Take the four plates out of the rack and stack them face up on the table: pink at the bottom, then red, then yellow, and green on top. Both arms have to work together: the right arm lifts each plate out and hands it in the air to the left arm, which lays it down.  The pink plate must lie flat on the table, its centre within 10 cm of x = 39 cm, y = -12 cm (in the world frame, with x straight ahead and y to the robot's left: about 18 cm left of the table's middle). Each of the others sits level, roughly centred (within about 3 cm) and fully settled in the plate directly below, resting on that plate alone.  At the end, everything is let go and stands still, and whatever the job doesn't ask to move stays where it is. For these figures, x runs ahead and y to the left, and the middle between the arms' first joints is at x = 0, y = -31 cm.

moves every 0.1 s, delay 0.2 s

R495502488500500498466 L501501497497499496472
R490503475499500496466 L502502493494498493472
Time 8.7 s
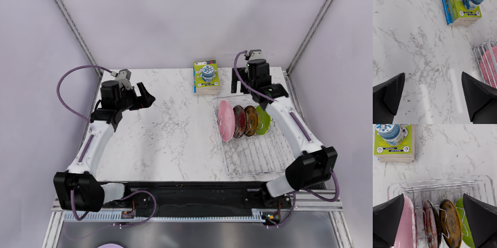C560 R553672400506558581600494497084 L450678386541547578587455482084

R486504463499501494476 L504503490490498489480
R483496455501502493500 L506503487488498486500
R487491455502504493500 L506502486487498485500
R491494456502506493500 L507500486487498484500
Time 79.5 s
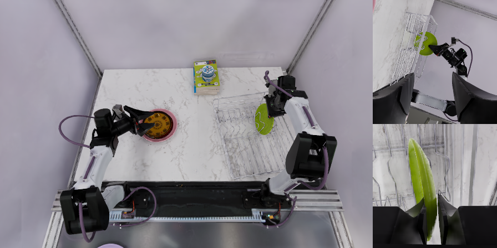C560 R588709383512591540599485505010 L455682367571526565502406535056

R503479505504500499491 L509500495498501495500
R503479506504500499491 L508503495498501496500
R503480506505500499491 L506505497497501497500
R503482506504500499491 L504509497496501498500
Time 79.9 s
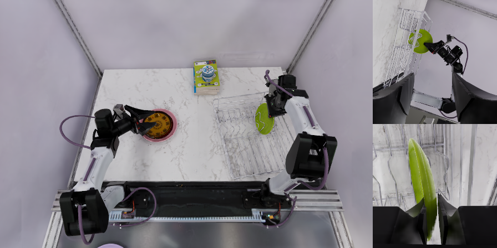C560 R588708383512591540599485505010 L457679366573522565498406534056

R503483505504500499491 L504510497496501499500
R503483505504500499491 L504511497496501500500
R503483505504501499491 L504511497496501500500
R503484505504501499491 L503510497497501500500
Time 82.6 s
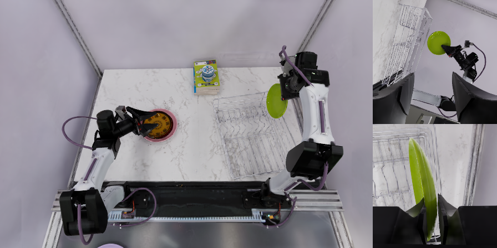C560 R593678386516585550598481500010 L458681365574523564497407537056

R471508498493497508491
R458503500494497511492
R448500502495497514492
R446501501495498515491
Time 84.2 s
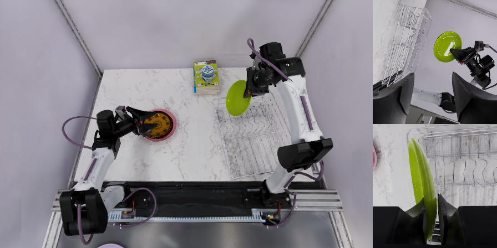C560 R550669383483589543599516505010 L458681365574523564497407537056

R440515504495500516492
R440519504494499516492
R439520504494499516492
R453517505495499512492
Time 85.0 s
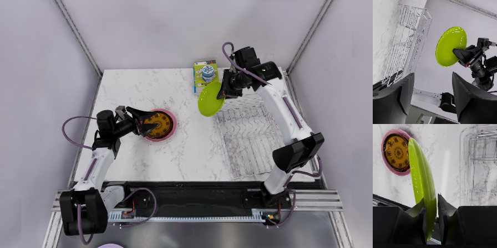C560 R524669382464584541592538504010 L458681365574523564497407537056

R452520503495498512492
R453517505496499511492
R452518503495498511492
R453519501495497510492
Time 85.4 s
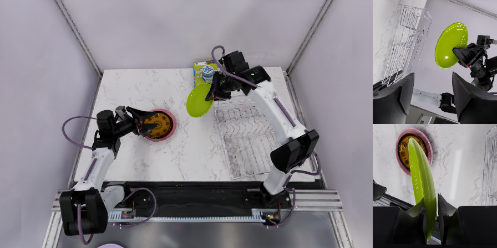C560 R513671382456581540589546504010 L458681365574523564497407537056

R464519502495498508492
R469519502495498507492
R472518501496498506492
R472518500496497506492
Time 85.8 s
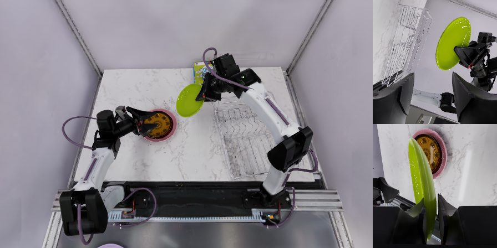C560 R503672383451578539585553503010 L458681365574523564497407537056

R473519499496497505492
R474519499496497505492
R476519499496497504492
R476520499496497504492
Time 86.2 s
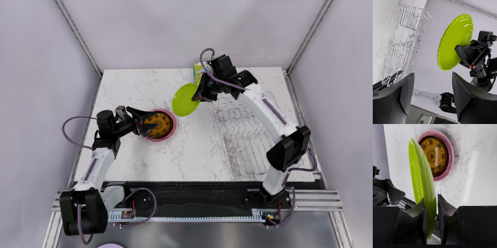C560 R499672383448575540583556503010 L458681365574523564497407537056

R477519499495496504492
R480519498495496503492
R482519498496496502492
R484517498496497502492
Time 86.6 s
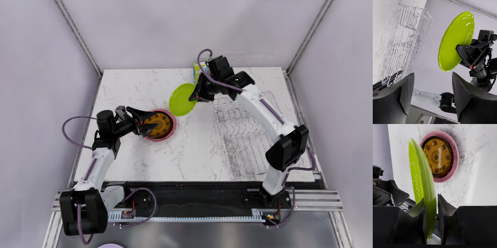C560 R497673383446574540581558502010 L458681365574523564497407537056

R485515498497497502492
R486516498497497502492
R486516498497497502492
R488515498497497501492
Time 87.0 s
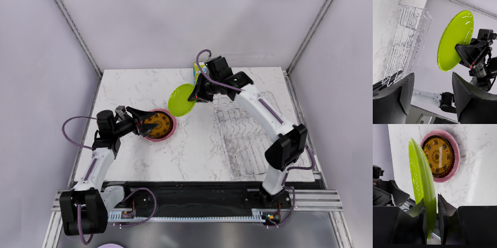C560 R496673383445574539581559502010 L458681365574523564497407537056

R492512498497497501492
R496505499
hold
R501497500
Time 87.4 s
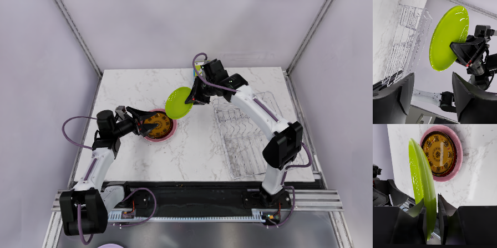C560 R492678383444575535580559502010 L458681365574523564497407537056

R502497500
R502498500
R502498500
R502498500
R502498500
R502498500
R502498500
R502498500
R502499500 L507502501
R502498500 L515505503499500499500
L523507506
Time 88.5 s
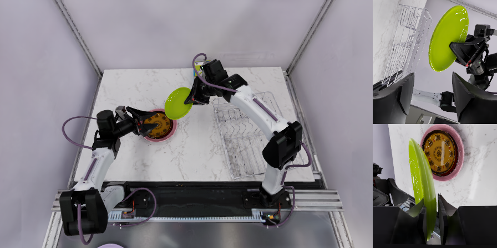C560 R492678383443574535580560503010 L458681365574523564497407537056

L524508509
L519508511
L514507512501496499500
L509507511502496499500
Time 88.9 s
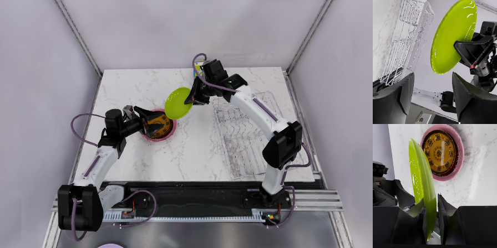C560 R492678383443574535580560503010 L466682366576524560498408539056

L507506510502497499500
R500498500 L506505508502497500500
R500498500 L506505506
R500498500 L505504506
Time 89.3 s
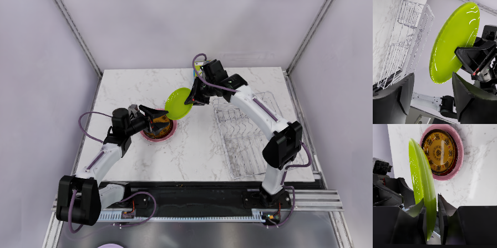C560 R492678382443575534580560503010 L470684369575524561497408539056

R500498500 L505503507
R500498500 L505503508
R500498500 L503501507503498499500
R500498501 L501498505503499499500
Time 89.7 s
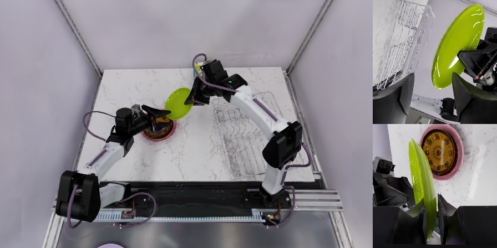C560 R492678382443575534580560503010 L472685370575525561497409540056

R500498501 L499496504504499499460
R500498500 L499496503503499499460
R500498500 L499497503503499500460
L499497502503499500483
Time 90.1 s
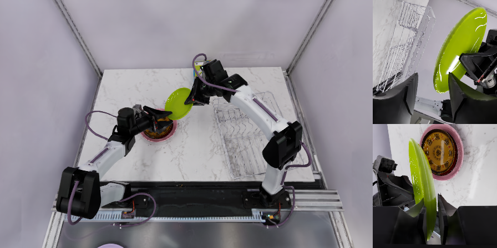C560 R492678382443575534580560503010 L473686371575525561497409541031

R500498501 L499498502503499500490
R500498501 L499499501
R500498501 L499499501
hold
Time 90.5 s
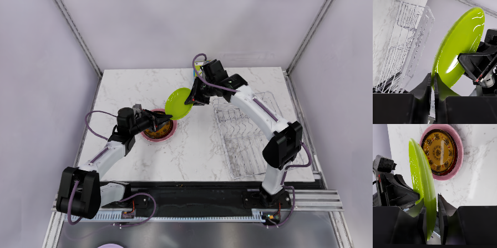C560 R492678382443575534580560503010 L473685371575524562496408540004

hold
hold
hold
hold
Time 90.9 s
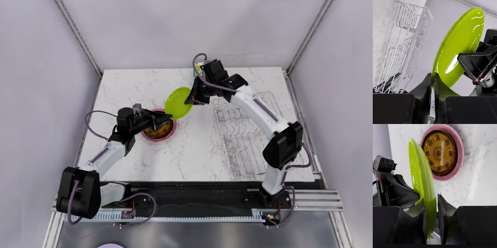C560 R492678383443574535580560503010 L473685371575523562496408539004

hold
L499502500
L499502499
L499502499
